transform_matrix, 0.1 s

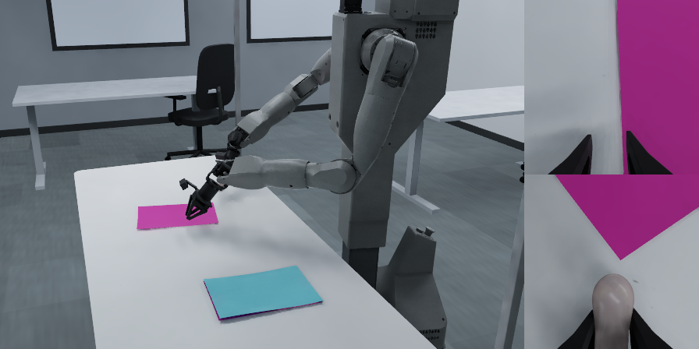R 550 -208 61, 34 59 -73, 86 -51 -1, 26. L 687 81 52, 64 5 -77, 8 -100 0, 27. Base. Camera 622 1898 869, -11 -93 -34, -99 11 0
right matrix: 0.382 0.858 0.344 0.550 0.623 -0.514 0.590 -0.208 0.683 -0.011 -0.730 0.061; gripper: 0.026
left matrix: 0.768 0.076 0.636 0.687 0.061 -0.997 0.046 0.081 0.638 0.003 -0.770 0.052; gripper: 0.027
base: 0.000 0.000 0.000

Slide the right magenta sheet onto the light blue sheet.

right matrix: 0.378 0.859 0.344 0.550 0.625 -0.512 0.590 -0.208 0.683 -0.008 -0.730 0.062; gripper: 0.018
left matrix: 0.766 0.076 0.638 0.691 0.061 -0.997 0.044 0.075 0.640 0.005 -0.769 0.053; gripper: 0.028
